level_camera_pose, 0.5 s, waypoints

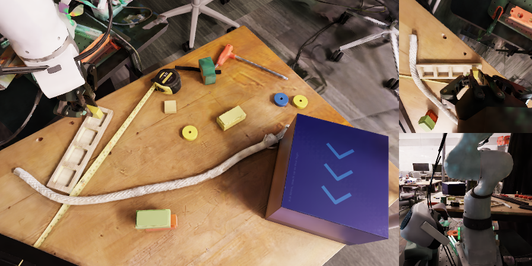R -253 541 342, -1 100 2, 29 -2 96, 15. Camera 588, 0 89 46, 100 0 0
R437635336499600502529498596015

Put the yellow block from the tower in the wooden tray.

R438639334500600501529499596000
